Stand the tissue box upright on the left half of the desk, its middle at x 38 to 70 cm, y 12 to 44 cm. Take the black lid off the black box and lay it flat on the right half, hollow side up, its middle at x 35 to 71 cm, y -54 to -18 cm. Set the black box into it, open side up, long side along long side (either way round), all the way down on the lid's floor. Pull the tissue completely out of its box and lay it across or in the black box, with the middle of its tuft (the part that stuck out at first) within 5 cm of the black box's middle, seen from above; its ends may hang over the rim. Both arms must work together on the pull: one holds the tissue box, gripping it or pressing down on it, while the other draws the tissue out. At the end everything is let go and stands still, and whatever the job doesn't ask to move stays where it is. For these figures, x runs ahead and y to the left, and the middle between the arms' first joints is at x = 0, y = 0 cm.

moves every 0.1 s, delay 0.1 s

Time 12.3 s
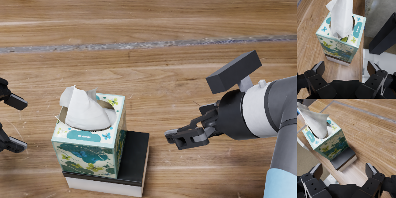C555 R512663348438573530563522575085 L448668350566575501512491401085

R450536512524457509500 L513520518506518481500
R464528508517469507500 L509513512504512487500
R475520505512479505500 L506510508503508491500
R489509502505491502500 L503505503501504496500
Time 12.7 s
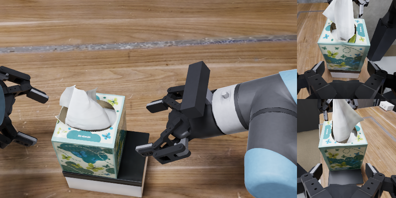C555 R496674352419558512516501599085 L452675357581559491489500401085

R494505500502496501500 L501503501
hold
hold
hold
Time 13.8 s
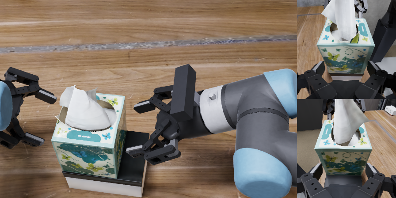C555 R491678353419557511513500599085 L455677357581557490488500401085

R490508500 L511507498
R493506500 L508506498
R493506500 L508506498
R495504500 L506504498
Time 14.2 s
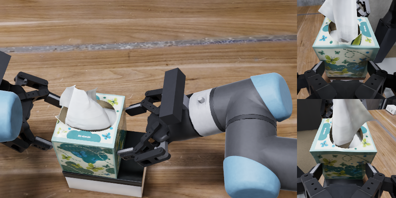C555 R487680354419557511513500599085 L459680357581557490488500401085

R497502499 L504502499
L502501499
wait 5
R499493499 L501492500
R499486500 L501485501
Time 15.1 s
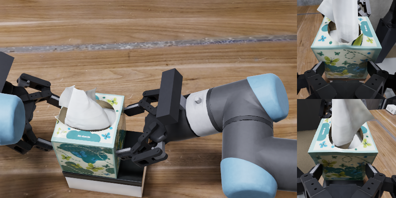C555 R486680354419557511513500599085 L460680357581557490488500401085

R494480518500497500500 L495479516500498500500
R489480535500495500500 L490479531500496500500
R483488553500492500500 L484486547500493500500
R481496558500491500500 L483495551500492500500
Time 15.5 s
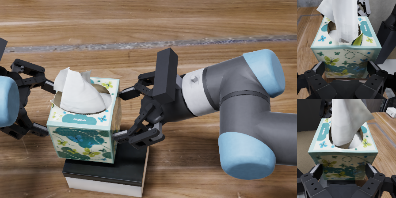C555 R483674364418557507508500600085 L456674365582557493492499400085

R480504562500490500500 L482502554500491500500
R480505561500491500500 L482504554501491500500
R481511558500492500500 L483509552501491500500
R481515556500492500500 L484514550500492500500
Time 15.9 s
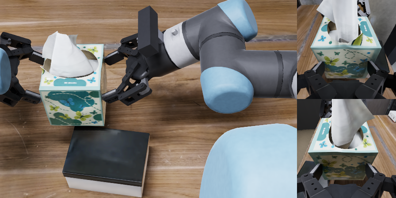C555 R476676386418557497497501600085 L449676384582558503503500400085

R484525549500492500500 L486524544500493500500
R485531544500493500500 L487530540500494500500
R489541531500495500500 L491540529500495500500
R491546523500496500500 L494544522500497500500
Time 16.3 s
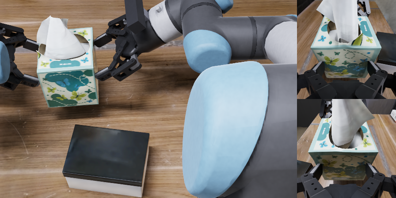C555 R471684401419557491489501599085 L444684397581558509511500401085

R495543510 L498541511
R496535505 L499534506
R498523500 L500522502
R498517499 L500517501
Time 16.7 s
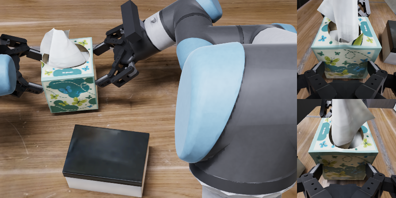C555 R469699405419557489487500599085 L442699401581558510513500401085

R498509498 L501508500
R498505498 L501504500
R498502498
R498502498
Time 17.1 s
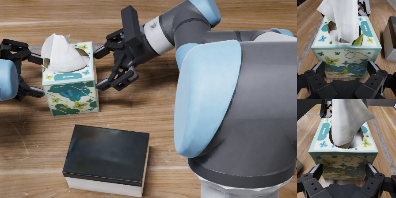C555 R469701405419557489487500599085 L442701401581558510513500401085

R498502498
R499502498
R499502498
R498502498
R504498498 L497498499
R510494499 L493495499
R523485494500501500500 L484488496
R532478489 L477482494
R536475468501505501500 L478485474501503501500
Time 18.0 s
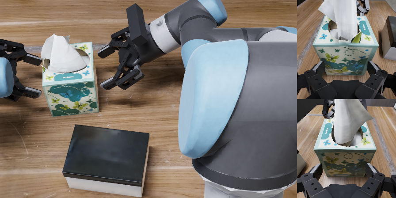C555 R474698404419557489487501599085 L439699400581558510513499401085

R533477451501507502500 L485492458501506503500
R531481436500509503500 L495499443501509504500
R532483437500509503500 L499502441501509504500
R532490437500509503500 L505504440501509504500
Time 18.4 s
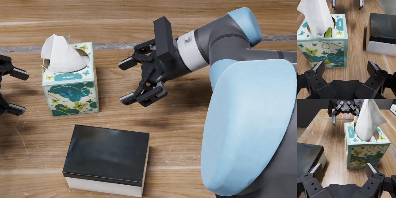C555 R487690384416555497497501600085 L435698382579561502504499400085

R532494437501509503500 L510504440501509505500
R531505438501509503500 L521504446501510505500
R531514438501509503500 L530505449501510505500
R526527449501507502500 L536504466501508503500
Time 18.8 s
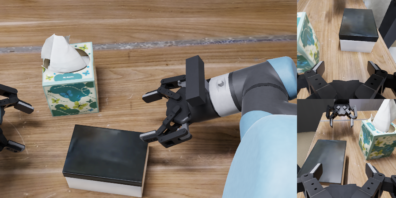C555 R499692362414551506508501600085 L441700362576565494492499400085

R521533459501506501500 L536502478501506503500
R512529476501503501500 L528500493501503501500
R508522485 L521499496
R503511496 L510499499
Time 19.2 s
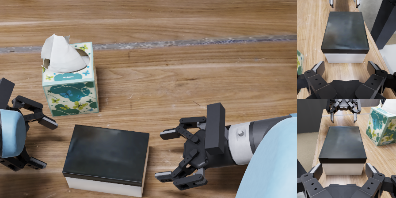C555 R505701351414550511512500599085 L452701357574566490487500401085

R502506498 L505499499
hold
hold
hold
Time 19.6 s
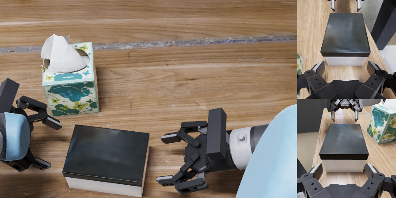C555 R505703351414550511513500599085 L453701357574566490487500401085

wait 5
R496502500500501500500 L503503500
R492504501 L507506499
R487508502 L512511498
R484509502 L514513498
R486508501 L511511498
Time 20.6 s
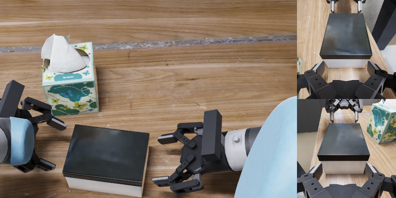C555 R502705351414550512514500599085 L457704357574567491487501401085

R489506501 L507508499
R492504501 L504505499
R491504501 L504506499
R494502500 L502504499
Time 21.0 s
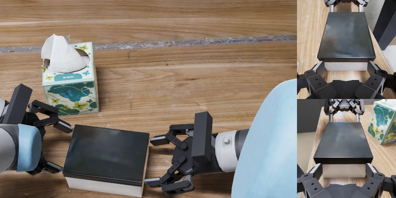C555 R499707352414550512514500599085 L458705357574567491487501401085

R495502499 L502503498
R498500499 L501502499
R498500499 L501502499
R498500499 L501502499
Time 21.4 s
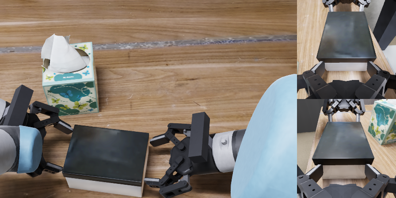C555 R498707352414550512514500599085 L459706357574567491487501401085

R498500499 L501502499
L501502499
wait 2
R499498499 L501496499
R499496499 L502490499
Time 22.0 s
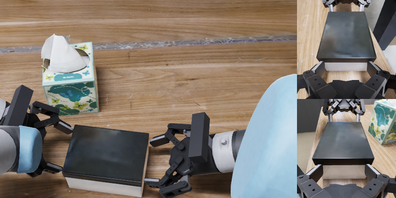C555 R498707352414550512514500599085 L459706357574567491487501401085

R499494499 L502483500
R498493500 L502480500
R506495499 L509484500
R514497498 L517489498
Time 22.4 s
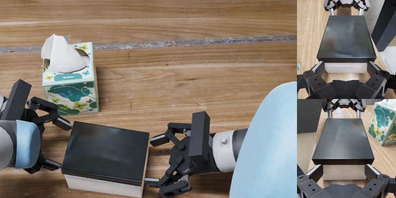C555 R498706351414550512514500599085 L459700356574567491487500401085

R521499497 L523497497
R521501497 L524501496
R515505498 L517507498
R508509500 L511511499
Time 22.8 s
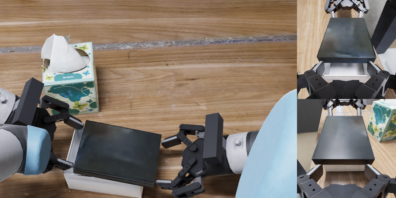C555 R505706350414550512514500599085 L466699355574567491487500401085

R507504500 L502508500
R512497498 L499503499
R517478497493504502500 L493498499
R519465497486507503500 L491493501
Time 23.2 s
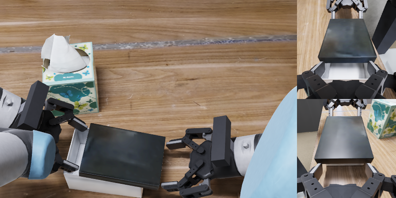C555 R509706349414549511514502599085 L467701355574567490487500401085

R512466500470515507490 L486487504
R504478501459521510490 L483483507
R497492502451525512485 L479480513500498500500
R497497502451525512493 L479478517500496501500
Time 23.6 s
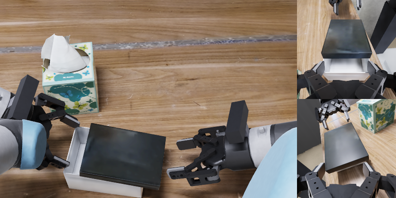C555 R512697349412547510531540586074 L462697356574567490487500401085

R497502503451524513487 L480479518500495501500
R497504503451525513493 L483481517500496500500
R498506503455523512489 L486486514500497500500
R498507502460521510495 L489488512500497500500
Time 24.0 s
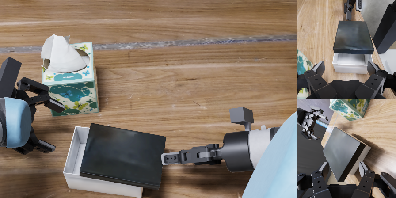C555 R511698349409540510541584535061 L456690362574567493492499400085

R498506501471514507494 L492491508
R498504501480510505500 L493492507
R499501501491504503500 L496495505
R500500501496502501500 L497497504
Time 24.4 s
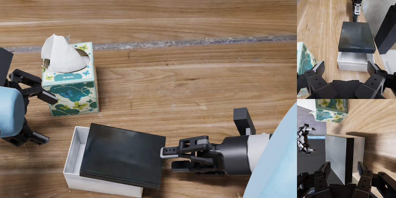C555 R510700349408537513537593495055 L453687364574567495494499400085

L499499502
L499499502
hold
hold
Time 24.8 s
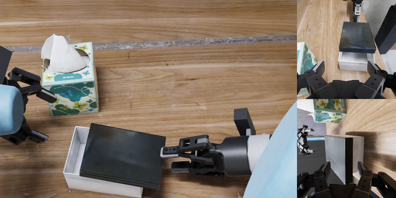C555 R510700350408538512537593495055 L453686365574567495494499400085

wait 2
R493503502
R487506503
R478508503
R475508503
R482492501
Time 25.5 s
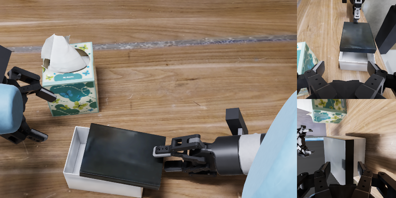C555 R504702351408538513538593495055 L453686365574567495494499400085

R493476500
R502464499500499500482
R503466499500499500482
R503472500501500500467
